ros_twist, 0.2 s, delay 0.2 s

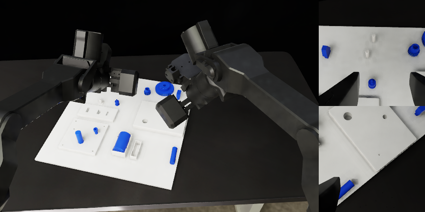R 370 -111 191, 48 19 -86, 54 -84 12, 64. L 499 82 169, 74 -20 -64, -28 -96 -2, 37. Camera -120 -10 716, 68 -5 -73, -8 -100 -1

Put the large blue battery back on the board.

right_twist: {linear: {x: 0.023, y: 0.219, z: -0.142}, angular: {x: -0.27, y: 0.43, z: 0.88}}
right_gripper: {position: 0.070}
left_twist: {linear: {x: -0.150, y: 0.175, z: 0.124}, angular: {x: 0.00, y: -0.01, z: 0.30}}
left_gripper: {position: 0.051}
